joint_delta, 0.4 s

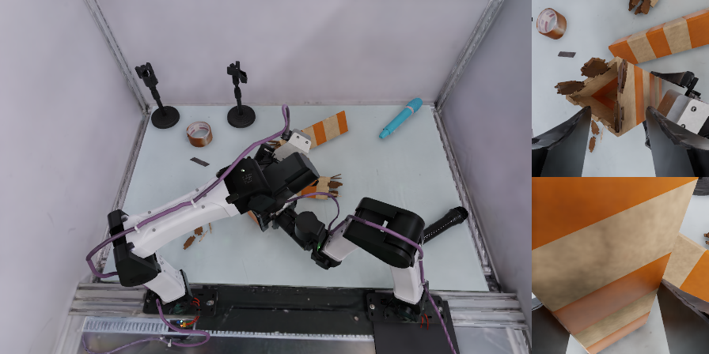R joints 61 112 35 76 17 1, 271 80 100, 72 69 -2, 69 -72 0, 73. L joints -64 89 97 -68 -48 -22, 243 63 297, 82 0 -57, -27 -88 -40, 50. Camera -184 21 963, 53 6 -85, 4 -100 -4

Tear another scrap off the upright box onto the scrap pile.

R499503498476499500494 L500500498500500502460
